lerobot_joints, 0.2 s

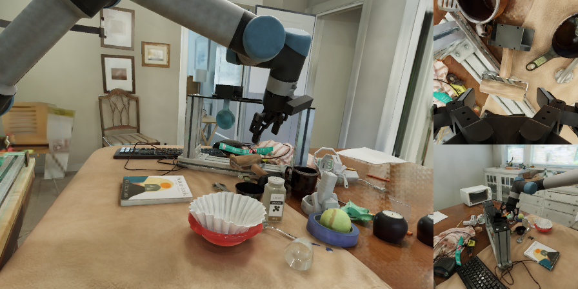R joints -189 -45 65 -107 -65 47, 785 113 170, 2 43 -90, -84 -49 -25, 85. Camera 478 -619 312, 21 95 -22, 98 -20 8
{"j1.pos": -189.4, "j2.pos": -44.7, "j3.pos": 64.9, "j4.pos": -106.8, "j5.pos": -64.8, "j6.pos": 46.8, "grip.pos": 100}

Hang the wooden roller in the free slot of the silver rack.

{"j1.pos": -188.7, "j2.pos": -34.5, "j3.pos": 56.0, "j4.pos": -100.9, "j5.pos": -62.7, "j6.pos": 52.6, "grip.pos": 100}
